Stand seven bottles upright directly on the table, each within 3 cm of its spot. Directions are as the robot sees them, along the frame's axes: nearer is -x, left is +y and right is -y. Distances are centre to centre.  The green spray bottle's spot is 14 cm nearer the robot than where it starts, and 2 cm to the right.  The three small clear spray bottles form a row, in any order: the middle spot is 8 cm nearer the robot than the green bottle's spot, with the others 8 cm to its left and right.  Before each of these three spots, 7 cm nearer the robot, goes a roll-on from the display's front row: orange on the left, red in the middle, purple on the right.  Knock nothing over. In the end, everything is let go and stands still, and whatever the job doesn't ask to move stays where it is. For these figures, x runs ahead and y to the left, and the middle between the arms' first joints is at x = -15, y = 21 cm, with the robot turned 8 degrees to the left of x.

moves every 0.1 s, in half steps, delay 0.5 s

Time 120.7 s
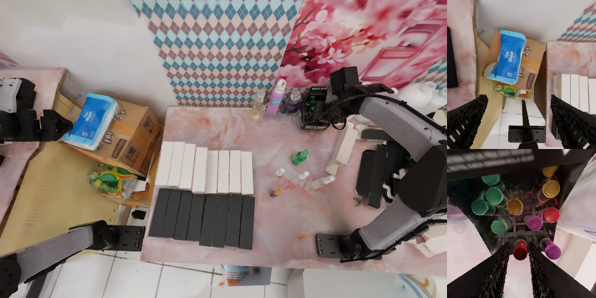C569 R587661343504594534598503480019 L387600305502586551600499497094

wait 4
R500482500
R500468500
R500446500
R500424500
R501406498
R501396498
R499416498
R499442496
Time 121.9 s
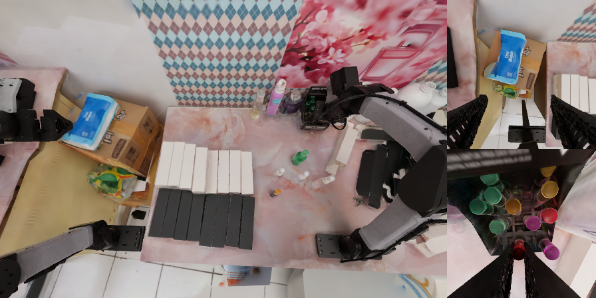C569 R588660343504594533598503480015 L387600305502586551600499497094

R499470487
R500478484
R501476490
R500474492
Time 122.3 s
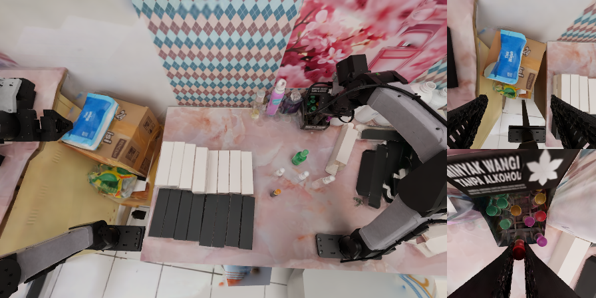C569 R588649345504594535598503480015 L387600305502586551600499497094

R499474496
R498474499
R500478500
R500484500
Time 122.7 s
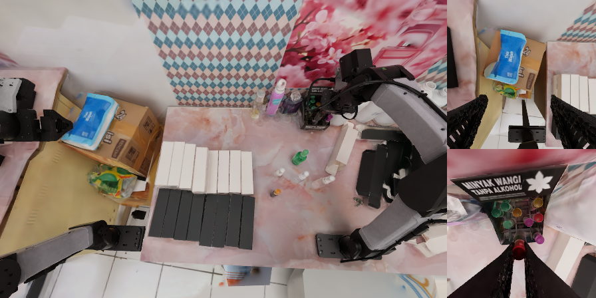C569 R588648344504594533598502480015 L387600305502586551600499497094

R500490500
R499496502
hold
hold
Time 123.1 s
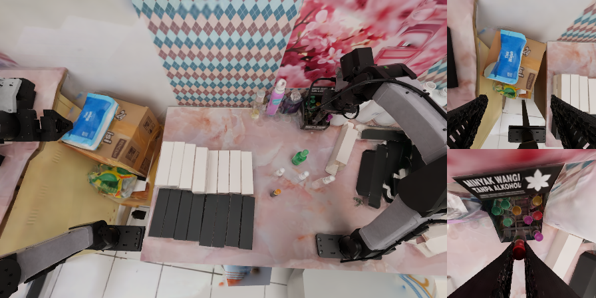C569 R588646343504594532598502480015 L387600305502586551600499497094

hold
R488464474
R478428444
R470402411
